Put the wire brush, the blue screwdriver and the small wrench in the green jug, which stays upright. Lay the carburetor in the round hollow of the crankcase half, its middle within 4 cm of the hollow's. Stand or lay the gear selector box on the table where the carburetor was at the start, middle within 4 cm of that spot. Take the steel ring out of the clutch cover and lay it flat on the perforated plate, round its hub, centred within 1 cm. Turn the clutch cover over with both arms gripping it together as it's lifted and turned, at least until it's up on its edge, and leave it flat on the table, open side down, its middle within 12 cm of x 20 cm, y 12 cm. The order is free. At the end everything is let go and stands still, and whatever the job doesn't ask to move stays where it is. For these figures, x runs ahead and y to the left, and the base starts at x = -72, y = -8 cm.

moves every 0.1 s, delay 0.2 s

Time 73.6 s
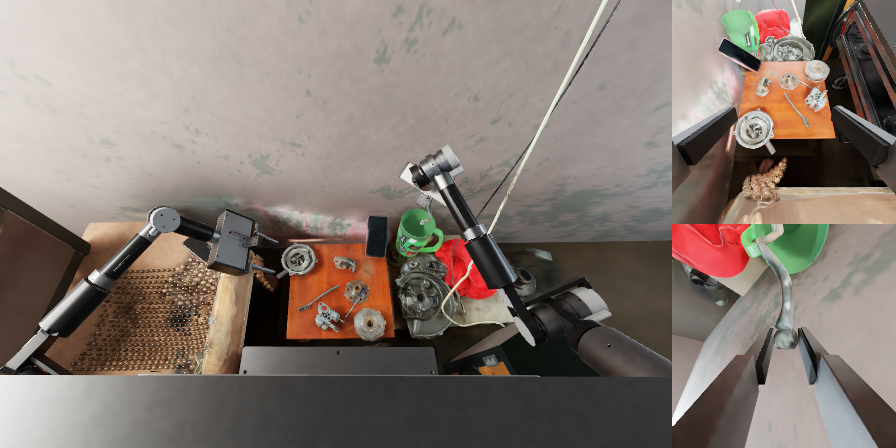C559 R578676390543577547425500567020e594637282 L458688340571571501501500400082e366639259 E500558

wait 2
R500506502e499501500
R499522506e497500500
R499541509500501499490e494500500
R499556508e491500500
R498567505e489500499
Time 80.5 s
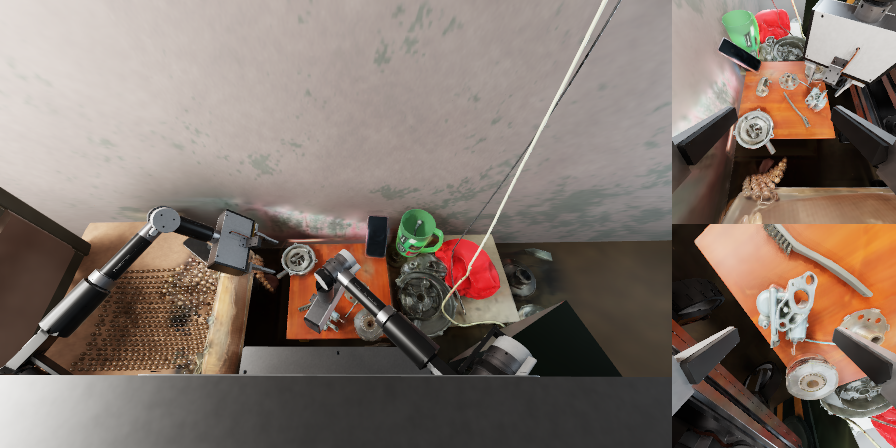C559 R495732310501600499549500587081e561640256 L458688340571571501501500400082e366639259 E500558

R493507503
R497509502e502498511
R499513501e504499511
R502514502
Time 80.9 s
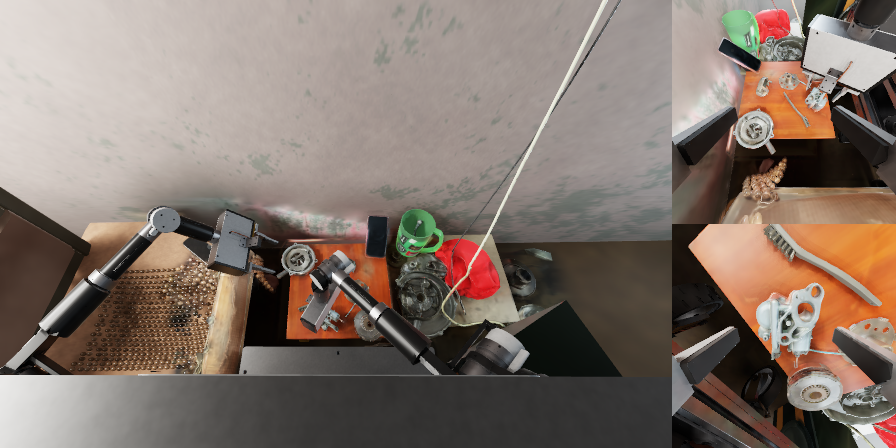C559 R491735311500600499549501587081e559638259 L458688340571571501501500400082e366639259 E500558

R501514500
R500511500
R500510500
R500512500
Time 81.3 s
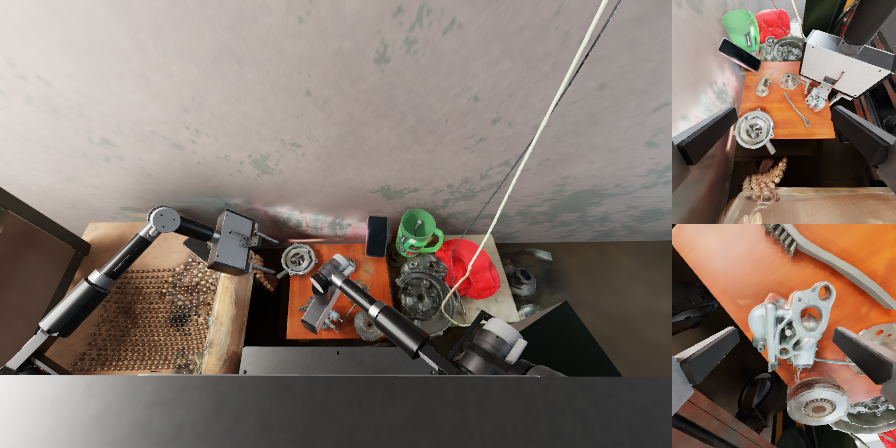C559 R492741312501600499549500587081e559637261 L458688340571571501501500400082e366639259 E500558

R500514500
R500511500e500498508
R500505500500500500460e503500506
R502501502501499500460
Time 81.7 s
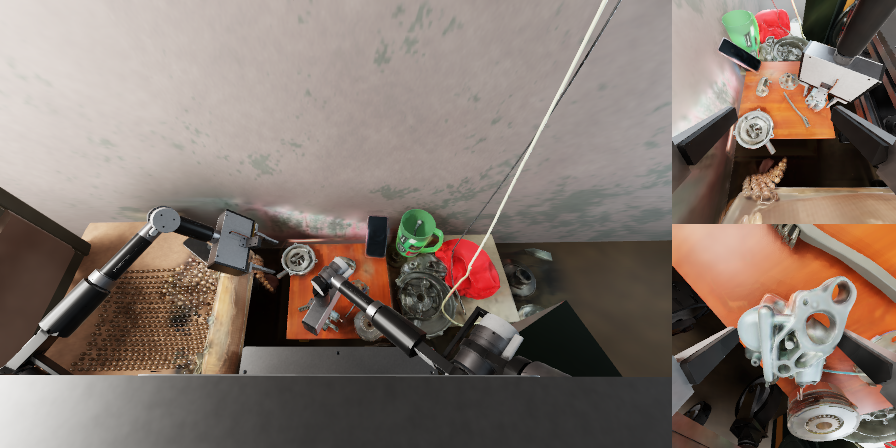C559 R492746311501600499549501587081e557636263 L458688340571571501501500400082e366639259 E500558

R500500500500500500460
R500501500500500500460
R499500500500500500460
R500486500
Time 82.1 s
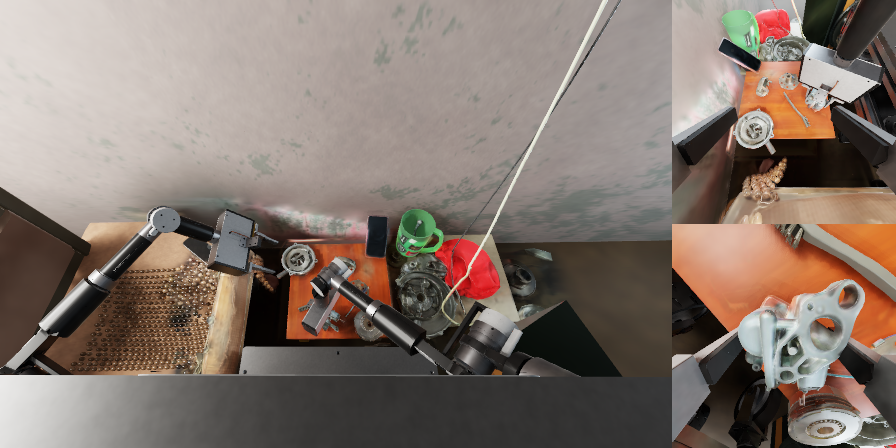C559 R492746312501600499549500587066e558636264 L458688340571571501501500400082e366639259 E500558

R500471500
R499459501
R499452501
R498450502
